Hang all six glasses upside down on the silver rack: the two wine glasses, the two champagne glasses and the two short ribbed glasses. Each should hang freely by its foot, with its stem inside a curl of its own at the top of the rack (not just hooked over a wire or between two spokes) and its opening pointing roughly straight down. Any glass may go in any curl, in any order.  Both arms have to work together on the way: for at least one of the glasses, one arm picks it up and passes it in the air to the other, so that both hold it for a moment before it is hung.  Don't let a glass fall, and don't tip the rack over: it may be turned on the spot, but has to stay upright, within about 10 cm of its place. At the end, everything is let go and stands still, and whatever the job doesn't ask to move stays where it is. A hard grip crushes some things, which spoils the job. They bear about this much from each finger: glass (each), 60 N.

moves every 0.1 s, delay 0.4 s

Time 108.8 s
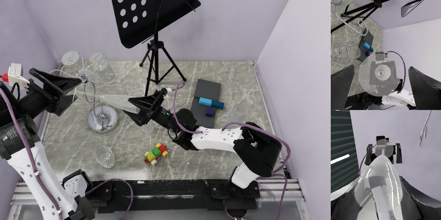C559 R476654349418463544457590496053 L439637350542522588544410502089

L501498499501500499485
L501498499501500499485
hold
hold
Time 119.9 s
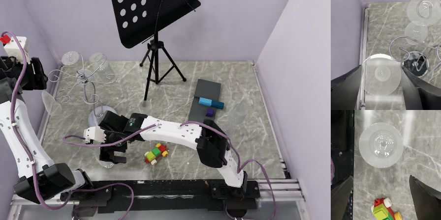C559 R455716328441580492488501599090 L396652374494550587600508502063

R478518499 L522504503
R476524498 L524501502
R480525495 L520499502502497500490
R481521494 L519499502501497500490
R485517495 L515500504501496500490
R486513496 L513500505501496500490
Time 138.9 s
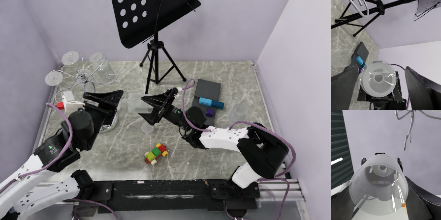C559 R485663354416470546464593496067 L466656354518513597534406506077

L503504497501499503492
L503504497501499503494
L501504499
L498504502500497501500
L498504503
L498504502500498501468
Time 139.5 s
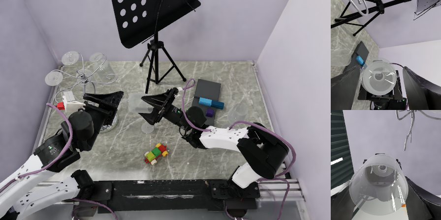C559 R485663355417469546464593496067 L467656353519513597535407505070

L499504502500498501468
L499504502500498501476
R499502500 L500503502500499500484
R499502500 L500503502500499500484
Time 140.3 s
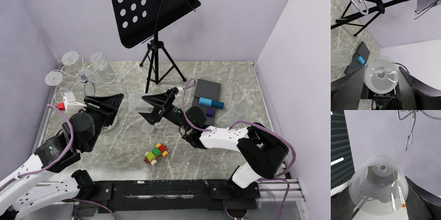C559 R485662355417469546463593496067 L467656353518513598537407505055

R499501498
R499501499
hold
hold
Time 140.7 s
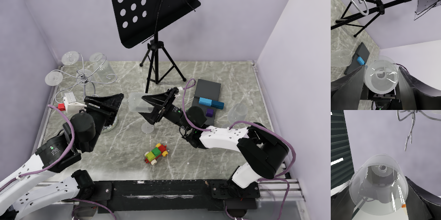C559 R485662355417469546463593496067 L467656353517512598536407505055

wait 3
R499502499500500500524
R499503499500500500524
R500505500500500500522
R500509501 L500495498
R510512502 L499492497502501497490
R520516503 L499493498502501497490
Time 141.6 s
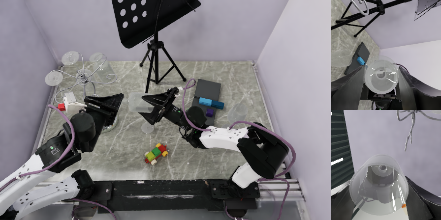C559 R486662355417469546463593497078 L467657353517513598537407506055

R532521504 L500494498502501498490
R541524506 L501495499
R542521502500498498500 L502495500501502502490
R541516498501497499500 L502495501500502506490
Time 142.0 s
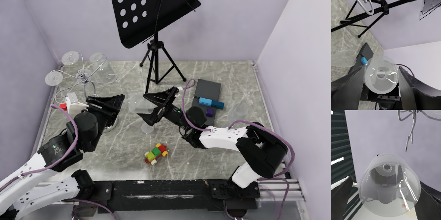C559 R486662355417468546462593497090 L467659354516515598539408507055

R535511494501497493500 L504493506498503512490
R529510492501498486500 L505489511498504517490
R526513492500500479500 L508482520498505521490
R525523494499501473500 L510482526497505524490
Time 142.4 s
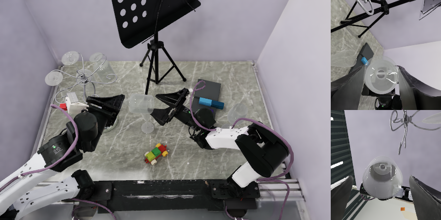C559 R497670360418470550464593497090 L467659354516515598540409507055

R524539500495503468500 L514482531497506526490
R523550504492503465500 L516482534498507527490
R523551504491503464500 L515484538498507527490
R525546501492502465500 L513483539499506528490
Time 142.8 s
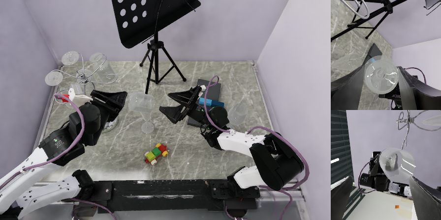C559 R508666359417472549470595503090 L469657357515520597554416508055

R518539498493501473500 L507482527501505519490
R520540495492500473500 L505484528501505520490
R523541494492500472500 L501487531501505521490
R520534495493500478500 L500485527502503517490
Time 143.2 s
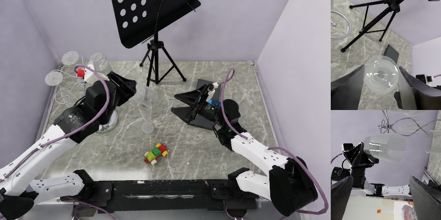C559 R516671361416494554495600504090 L475656370513529595575435510055

R525529493495500477500 L496490532501503518490
R526531490494500475500 L491497532499503521490
R522526491494499479500 L490491527500502516490
R527525490495500477500 L483496526499501517490
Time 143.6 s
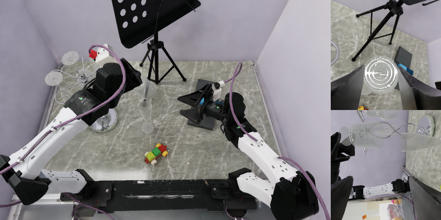C559 R523676362419515557518598500090 L477654380510532594587452507055

R531528489494500475500 L477503521497502518490
R538528490494501471500 L471501516497501516490
R542527490494501470500 L469499512497500514490
R543529488493500468500 L473497504498501509490
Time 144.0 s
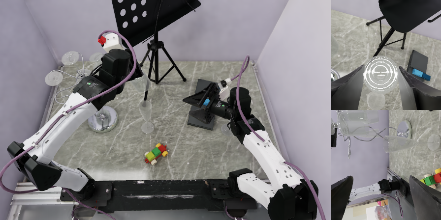C559 R529680362425530559535594498090 L475655389505536593595469507055

R545533487490500468500 L476494500500502505490
R547534486489500467500 L483491499501502502490
R548532485489500468500 L489490497
R549529485489499468500 L495490495
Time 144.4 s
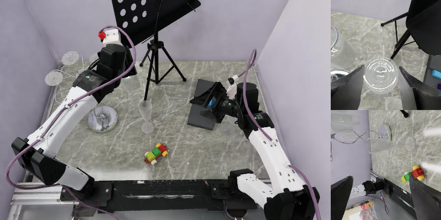C559 R539681362435545561555584498090 L467659394499541591598484509055

R550527485489499468500 L497491495
R551525486488499468500 L497492495
R551524485488499468500 L496492496
R551522486488498469500 L497495497
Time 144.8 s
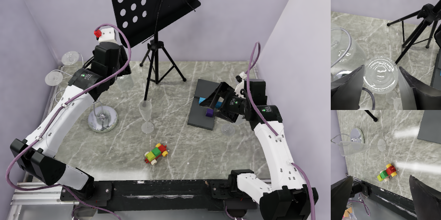C559 R552685362452562562575565493090 L463659395498542591599487508055

R549520486488498471500 L498499499
R540518487489498477500 L500503501
R534516487490498480500 L500504501
R528515488490498483500 L500504501
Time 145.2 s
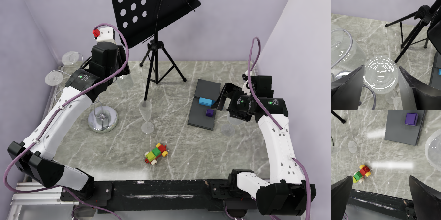C559 R565688362472575559590542489090 L462657394499540592599486507055

R526513489491498485500 L500503501
R523512491491499487500 L500502501
R519511490492499489500
R515510490492499491500
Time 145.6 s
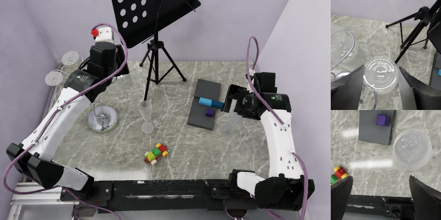C559 R576690361488582556597522488090 L462656394499540592599486507055

R514509490492499492500
R514509491492499492500
R514510491492499492500
R513510491492499493500
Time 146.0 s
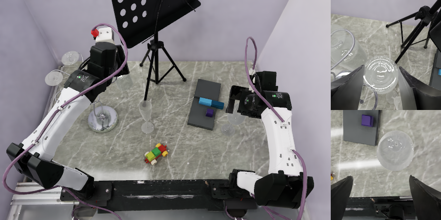C559 R581691362497584554599511488090 L462657394499540592599486507055

R510509490493500495500
R508508490493500496500
R505508490493500497500
R504508490493499498500
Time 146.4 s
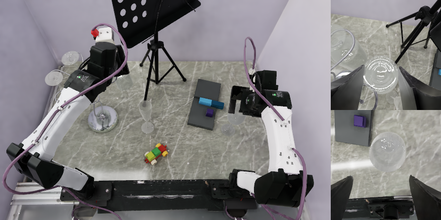C559 R584692362502584554599505488090 L462657394499540592599486507055

R504508490493499498500
R503508490493499498500
R503507491494500499500
R502505493496500499500
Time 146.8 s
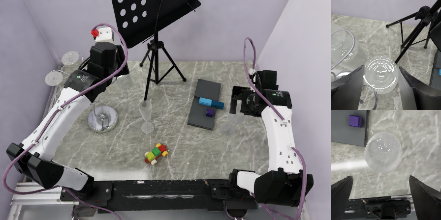C559 R586692362504585553599502488090 L462657394499540592599486507055

R501503495
R500502498
hold
hold
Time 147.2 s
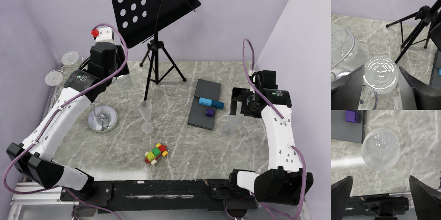C559 R586693360505587549599501489090 L462657394499540592599486507055

hold
R499510504 L492500500
R499519508 L485501499
R499529513 L480502499
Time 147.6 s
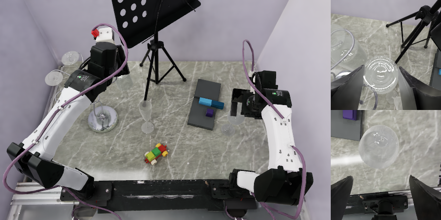C559 R587694359506588548599500489090 L462657394499540592599486507055

R500533518 L480498497
R501531523 L483490494503503499490
R501528525504501500500 L486484492505503499490
R501524524504501500500 L488483491506503498490
R501522523504501500500 L489485490505503499490
R500520521504500501500 L491487490505503499490
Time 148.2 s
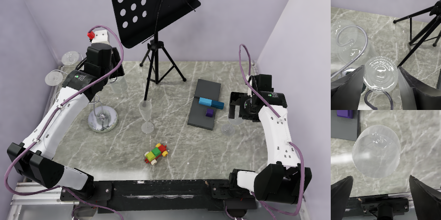C559 R587702360505589545599500489090 L455662395496545589599489510055

R500519519504500501500 L492486490505503499490
R499513514504500501500 L493487488505502499490
R498507511504500501500 L494486487505502499490
R498503508503500501500 L495486486505502499490
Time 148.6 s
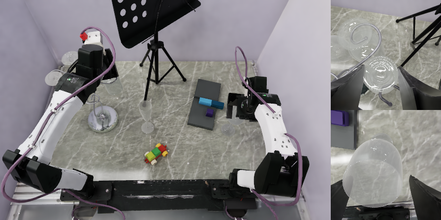C559 R588710365506589545599499488090 L451662393497545589599488509055

R498502506 L496486486505502499490
R498503504501500501466 L498487486504502499490
R497503504501500501466 L499488485504502499490
R498503503501500501475 L501490485503502499490
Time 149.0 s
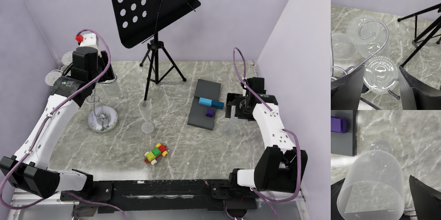C559 R588713368506588547599499488090 L448662391497544590599488509055

R498503502501500501483 L502493484
R498503502501500501483 L505493484
R498503501500500501482 L507493485
R498503499 L511494485
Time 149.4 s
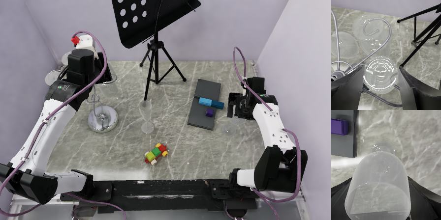C559 R588713368506588548599499488075 L447660388498542591599487508055

R499503498 L513494486
R499501498 L514495486
R499499498 L513495487
R499494498 L511495488502498499490
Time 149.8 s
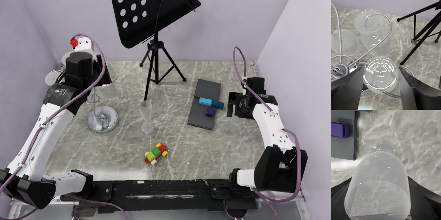C559 R588713370506587549599500489075 L447659385499542591599487507055

R499490497 L510495489502498498490
R499489498 L506494491502497498490
R499486497 L502494493502497498490
R499483497 L500494494502498498490
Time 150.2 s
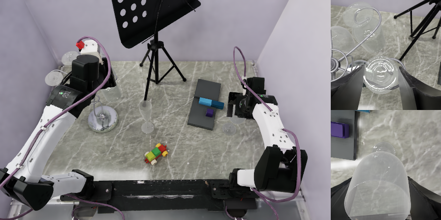C559 R588713370506587549599500489075 L452660382500542591599489505055

R499481497 L500493495502498498490
R499478499 L500493495502499498490
R500476500 L500493495502499498490
R500477501 L500493495502499498490
